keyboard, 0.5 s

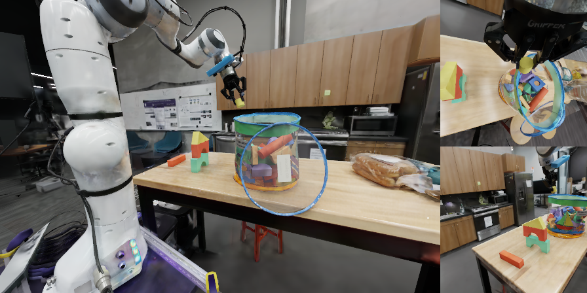R 92 -51 797, 32 92 -21, 80 -38 -46, 38. Camera 308, -1 21 98, 100 4 0

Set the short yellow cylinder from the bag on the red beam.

> a114 f30 w56 i4 q4 j6 x37
